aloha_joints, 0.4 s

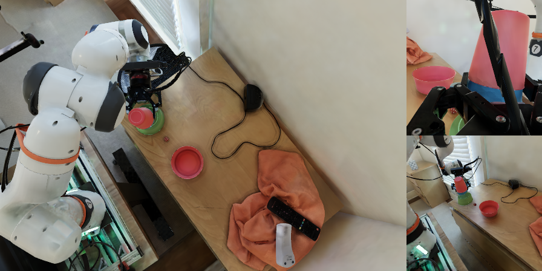R joints 29 59 17 -85 -34 51 -12, 344 153 112, -43 -90 4, -90 43 9, 76. Camera 408 -140 1065, 9 14 -99, 85 -53 0
[0.506, 1.032, 0.292, -1.485, -0.596, 0.882, -0.201, 0.86]

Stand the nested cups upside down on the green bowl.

[0.531, 1.107, 0.278, -1.380, -0.600, 0.834, -0.213, 0.41]
